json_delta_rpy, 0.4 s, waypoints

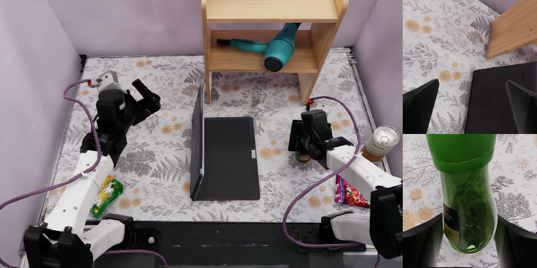R 298 -267 58, 65 -10 -75, -15 -99 1, 62. L 353 236 233, 91 -9 -41, 14 -85 51, 90. Camera -171 24 959, 49 5 -87, 1 -100 -5

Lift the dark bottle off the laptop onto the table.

{"right": {"position": {"x": 55.4, "y": -29.6, "z": 35.2}, "rotation": {"roll": -1.3, "pitch": -18.1, "yaw": -0.3}, "grip": 0.23}, "left": {"position": {"x": 0.0, "y": 0.0, "z": 0.1}}}
